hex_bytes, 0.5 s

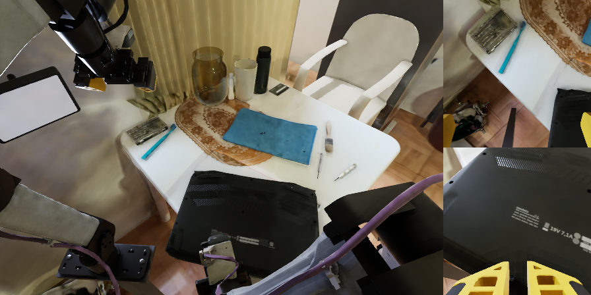R -24 550 167, -18 53 83, 97 -4 24, 9. L -221 278 442, 1 89 45, 100 2 -4, 93. Camera 592, -2 74 67, 100 3 0

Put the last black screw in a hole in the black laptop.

A3898693E68A5B14ADD68800800800800800800000
